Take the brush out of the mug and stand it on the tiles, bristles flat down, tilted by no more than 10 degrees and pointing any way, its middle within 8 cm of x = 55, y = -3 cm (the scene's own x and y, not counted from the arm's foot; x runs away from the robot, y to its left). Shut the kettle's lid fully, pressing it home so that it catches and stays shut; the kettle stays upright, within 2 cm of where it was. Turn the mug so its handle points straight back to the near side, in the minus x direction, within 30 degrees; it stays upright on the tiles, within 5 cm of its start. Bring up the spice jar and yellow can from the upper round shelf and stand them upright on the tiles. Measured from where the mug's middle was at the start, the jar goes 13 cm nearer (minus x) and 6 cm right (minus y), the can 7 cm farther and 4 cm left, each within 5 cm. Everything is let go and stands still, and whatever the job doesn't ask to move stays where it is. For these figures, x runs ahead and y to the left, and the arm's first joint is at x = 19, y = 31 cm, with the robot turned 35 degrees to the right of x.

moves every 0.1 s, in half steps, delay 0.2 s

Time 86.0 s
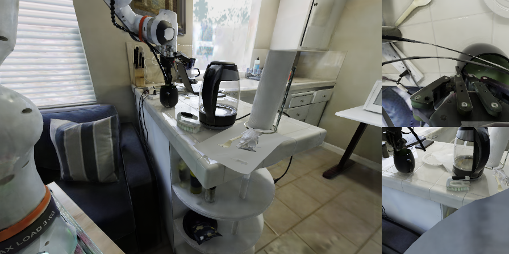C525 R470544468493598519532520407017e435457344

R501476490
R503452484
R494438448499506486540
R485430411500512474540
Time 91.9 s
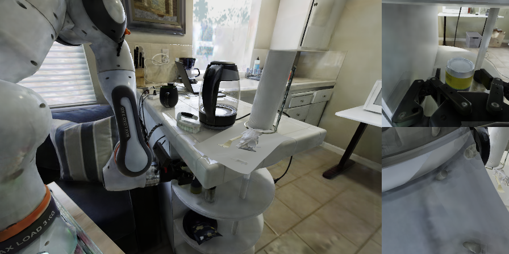C525 R512613385587521544545499411076e434481366

R514526501
R510526499
R508526499
R508524499
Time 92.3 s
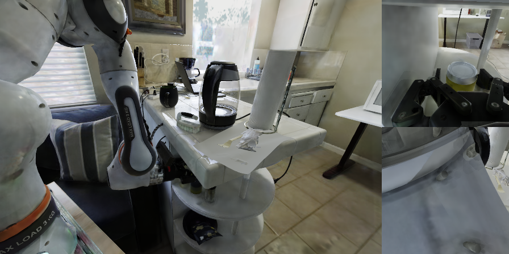C525 R513613386588520544545499411076e435481366

R508522499
R506518500
R500512502
R496504502
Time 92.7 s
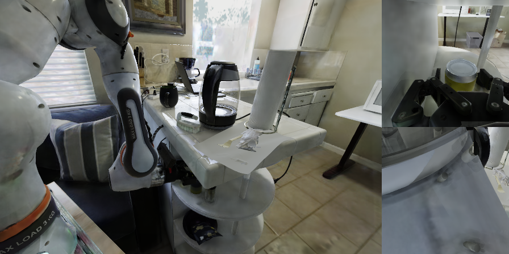C525 R515615385587521544545499411076e435483367

R494498502
R496494502
R498494500
R500492500
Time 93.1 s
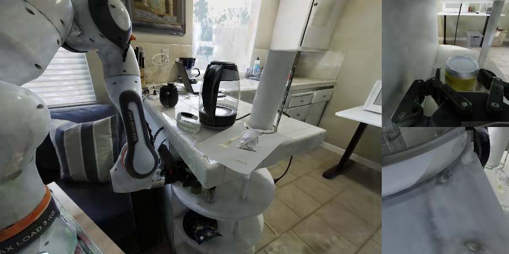C525 R515617386587522544545500411076e436484367

R500492498
R500492498
R500492498
R500492498
R500492498
R500492498500500500460
R500494498500500500460
R500494496500500500460
R500496496498500500460
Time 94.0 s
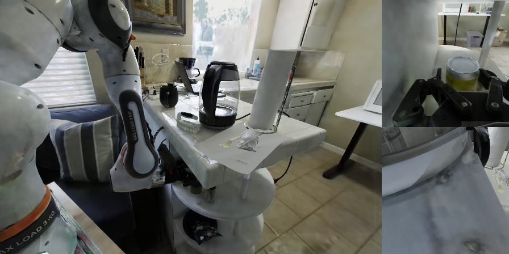C525 R515616386587521544545500411063e436484367

R500496498498498500460
R500496500500498500460
R489486493500500500460
R479476488
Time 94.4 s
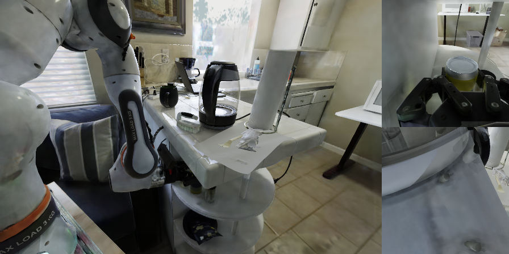C525 R514616385587522544545500411057e436483367

R458466481
R440456479500504498490
R414446473502508498490
R395436468502512496490
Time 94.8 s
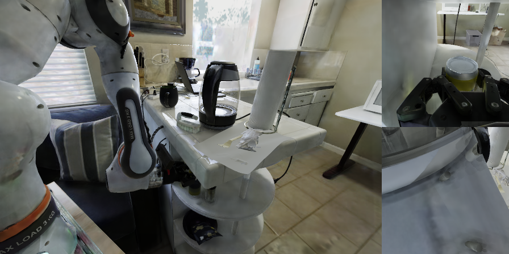C525 R511614382587523543544500410057e434480365

R383428469502512496490
R379420471500512494490
R385408487500510494490
R390398499500510494490
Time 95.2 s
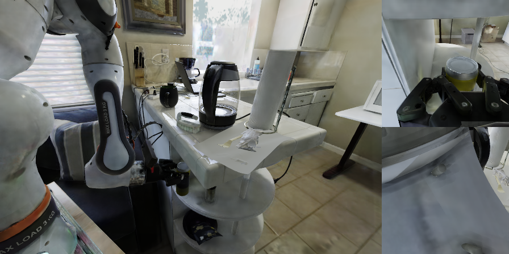C525 R495608377590524537538501408057e426472361

R392380527500508494490
R393368549498508494490
R395360568498506496490
R398356580
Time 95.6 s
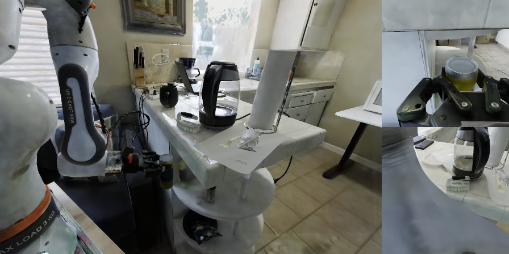C525 R479595378592522533534501406057e418461350

R403356588498504500490
R405360590
R410366601
R411372611496504502490
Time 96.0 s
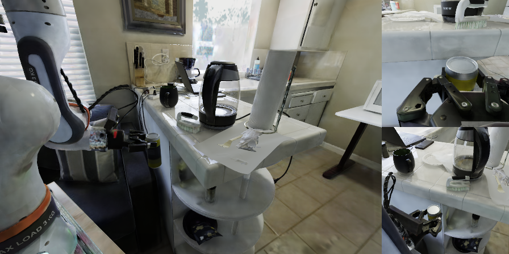C525 R465576390593520532532501405057e414449333

R420380625
R424386634
R435396646
R442402653
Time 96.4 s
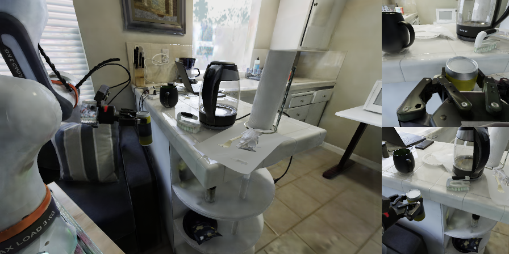C525 R455558406593521531532501405057e414444322

R451410660
R455418666496504498490
R461426672496506496490
R466434675496506496490
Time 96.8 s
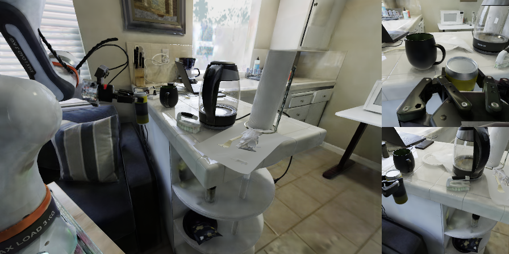C525 R448542427592522532533502406057e413445323

R474438681494506496490
R480442684494508498490
R508448680494510498490
R534456678494510498490
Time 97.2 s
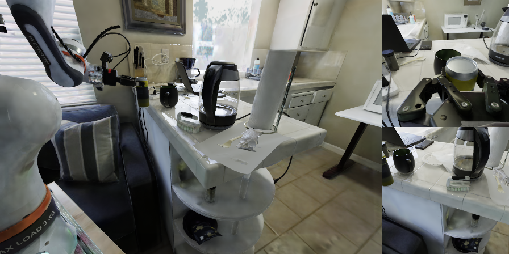C525 R446530449592521532533502406057e412449332

R564480653494512500490
R585502634494512500490
R572528605496508502490
R553542584496506502490
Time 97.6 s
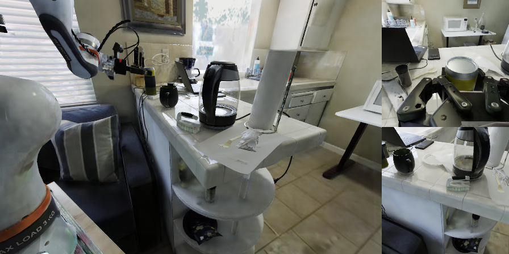C525 R455521469594520528528501404057e412455343

R523552564
R500554552
R487558541
R483560535
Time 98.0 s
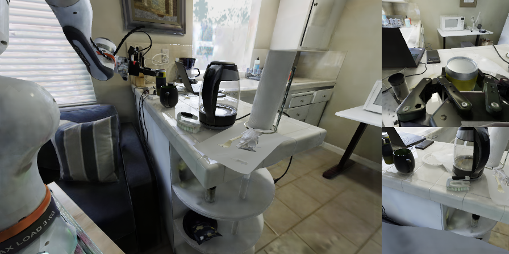C525 R465526475595521524525501403057e414461351

R484558531
R484556529
R484542529
R484528529
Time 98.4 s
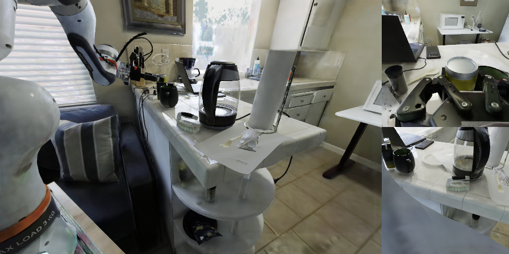C525 R465533476595521524525499403057e414464354

R484518529
R484512529
R484510527
R486510523
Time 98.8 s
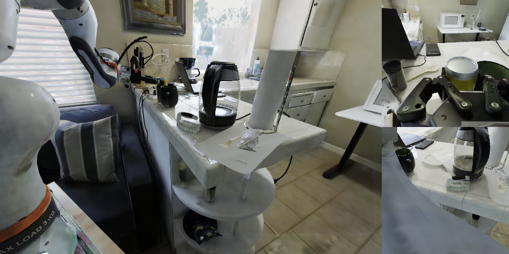C525 R465536477595522524525499403057e414465355

R489508517
R493508509
R496508502
R500508498
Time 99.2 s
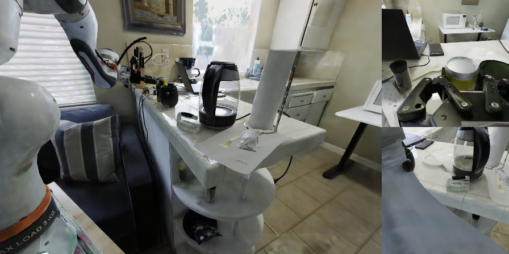C525 R463536480594521525526500403057e413467357

R502508496
R502508494
R502508494
R502508494
R502508494
R502508494
R502508494
R502508494
R502508494498500502514
R502508494498500502511
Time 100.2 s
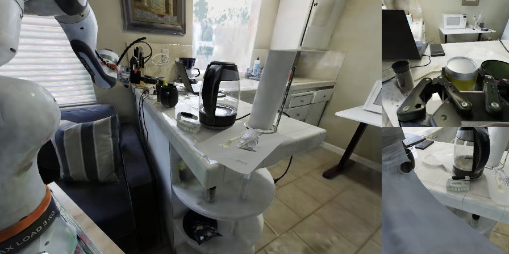C525 R463536480595521525526500403057e413468357

R502506494498500502511
R500502498500500500505
R480480496
R459466493
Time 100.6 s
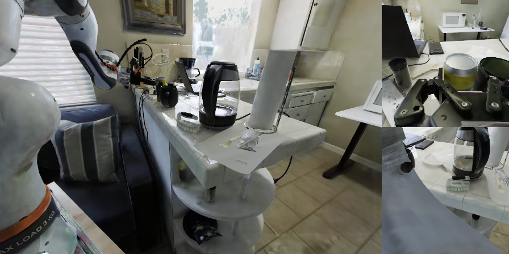C525 R463538479595522524525499403068e412468357

R432454473500500500492
R410444453500500500492
R418470408498504500494
R438500371498506502500
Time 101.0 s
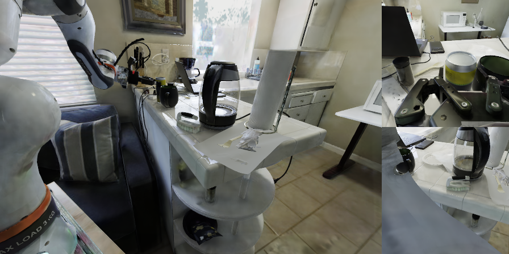C525 R456536479594523525525501403060e411466355

R461530343498508502500
R480546329498508502500
R488552322498508504500
R488550320500508504500
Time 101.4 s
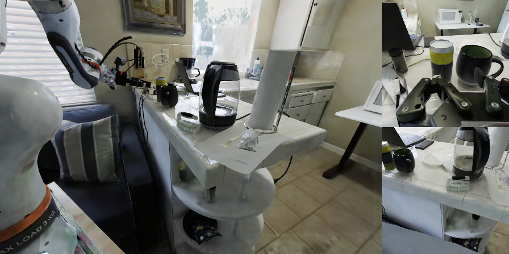C525 R448541462595525521522500402060e408460349

R492550324500508504500
R496550328500508502500
R507556335502506500500
R518562342502504500500
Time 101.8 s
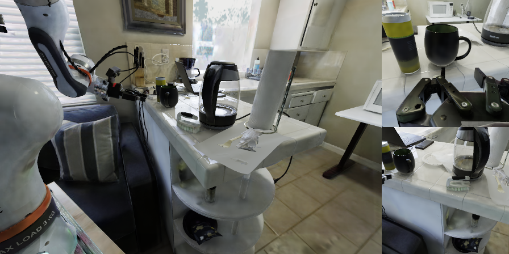C525 R447554438595529515516499401060e408455342

R531570353502504500500
R539578362
R552582375504500500500
R563586387
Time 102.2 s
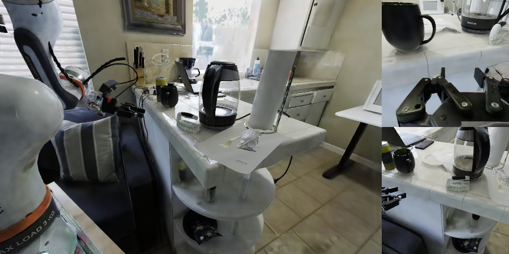C525 R451567415595529511512498401060e409452338

R574590400504496498500
R579598405502496496500
R579604411
R579608413502498496500
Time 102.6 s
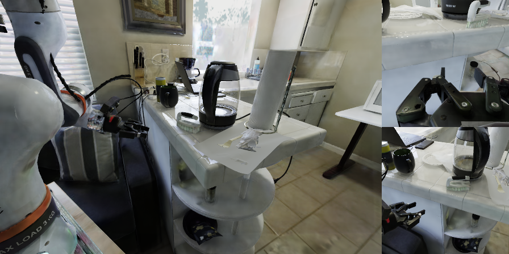C525 R461582396596528509510499400060e410454341

R580610419
R584612423502496496500
R593614432
R602616440502496498500
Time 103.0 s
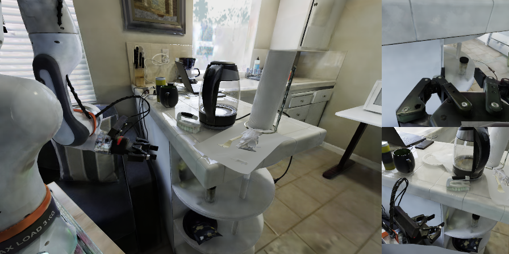C525 R473597380596526508508499400060e411463352

R615616457
R624614474502498502500
R624606494
R619598505
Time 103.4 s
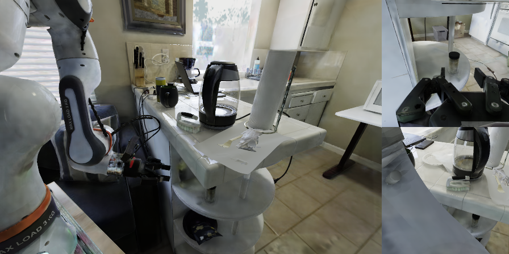C525 R489613369596525508508499400060e415476363

R595580513
R572564516500496502500
R538544521
R516526525500494504500
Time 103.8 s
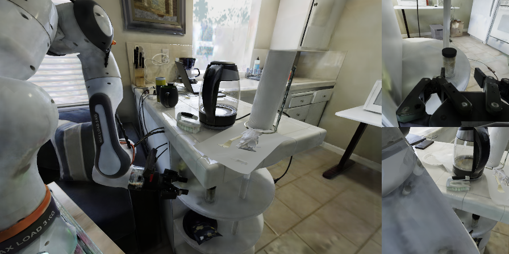C525 R505624366597525506506499400060e421488371

R504516526502494504500
R500508524502494504500
R500506522502494504500
R500506520500494504500
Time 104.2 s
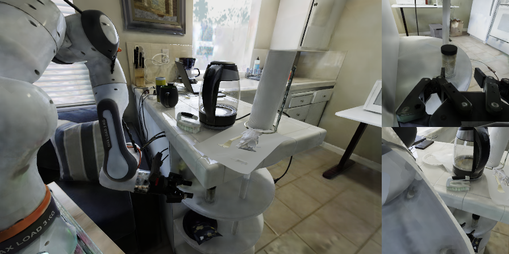C525 R507626367597525506506499400060e423492372

R501504516
R501502510
R502500504
hold
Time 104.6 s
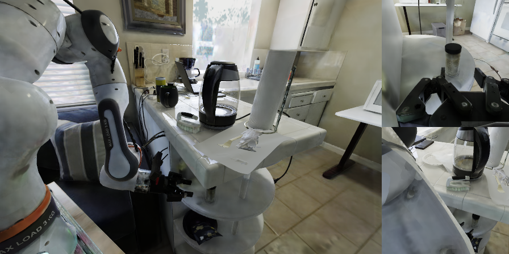C525 R507627369596527509509500400060e423492372

hold
hold
hold
hold
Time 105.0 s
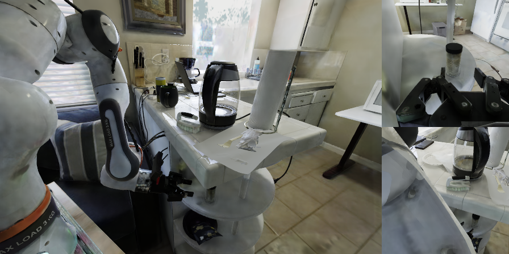C525 R508627369596527509509500400060e424492372

hold
R521504506500500494500
R543508509501502490500
R567514513501502486500
R585520511501502482500
R583522509499500484500
R575522508497498486500
